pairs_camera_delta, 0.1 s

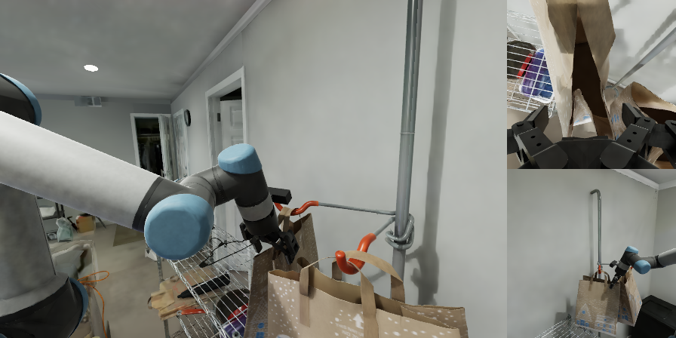R 52 218 542, 28 83 47, 80 6 -59, 85. Camera 525, -3 -99 -15

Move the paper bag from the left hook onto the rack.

position x=-2 y=+4 z=+3 rotation rx=-0.2 ry=-0.2 rz=+0.2
